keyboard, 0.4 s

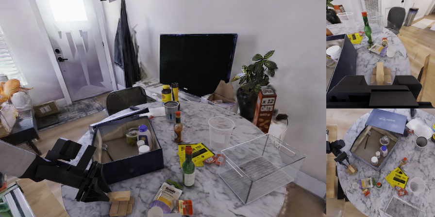R -219 492 342, 85 53 2, 2 1 -100, 22. Camera 554, -3 45 89, 100 6 0

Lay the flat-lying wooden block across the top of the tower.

> r1 w1 x22
